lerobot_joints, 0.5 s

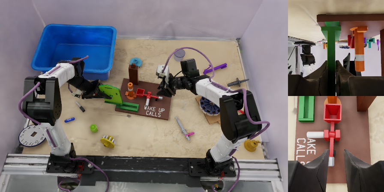R joints 19 98 58 -10 -49 -44, 338 -74 100, 15 84 -52, 99 -17 2, 25. L joints -1 107 70 -58 40 -79, 301 162 95, -11 -64 -76, 98 -18 1, 10. Camera -158 -1 963, 47 0 -88, 2 -100 2
{"right_j1.pos": 18.6, "right_j2.pos": 97.9, "right_j3.pos": 57.9, "right_j4.pos": -10.4, "right_j5.pos": -48.6, "right_j6.pos": -44.1, "right_grip.pos": 28, "left_j1.pos": -1.2, "left_j2.pos": 107.5, "left_j3.pos": 69.7, "left_j4.pos": -58.0, "left_j5.pos": 40.1, "left_j6.pos": -79.0, "left_grip.pos": 11}

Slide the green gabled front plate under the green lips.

{"right_j1.pos": 18.6, "right_j2.pos": 97.9, "right_j3.pos": 57.9, "right_j4.pos": -10.4, "right_j5.pos": -48.6, "right_j6.pos": -44.1, "right_grip.pos": 28, "left_j1.pos": -1.0, "left_j2.pos": 107.6, "left_j3.pos": 69.8, "left_j4.pos": -58.1, "left_j5.pos": 40.1, "left_j6.pos": -78.9, "left_grip.pos": 0}
